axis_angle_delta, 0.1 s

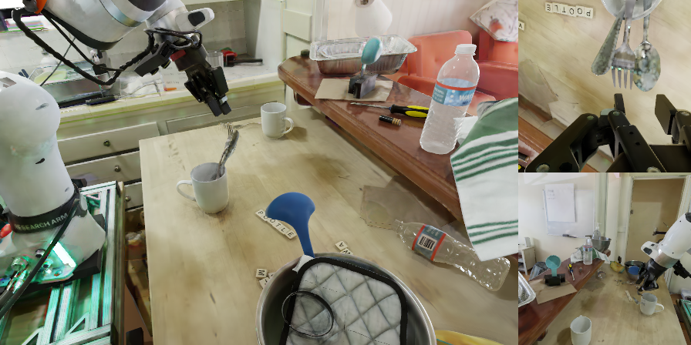R 383 85 207, 36 -26 -90, -38 84 -39, 37. Camera 254 -590 496, 25 78 -57, 94 -33 -5

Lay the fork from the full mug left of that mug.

position: 0.7 -0.4 0.1; rotation: -0.19 -0.47 -0.86 2.1; gripper: 3.7
